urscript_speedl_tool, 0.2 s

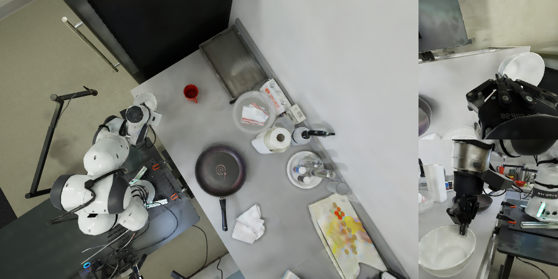R -322 1272 234, -7 98 19, -40 -20 90, 5. Camera 1433, 1 100 7, 100 -1 0

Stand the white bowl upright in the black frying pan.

speedl(in_tool([0.000, 0.002, 0.000, 0.00, 0.00, 0.00]), a=5)
rq_move(254)
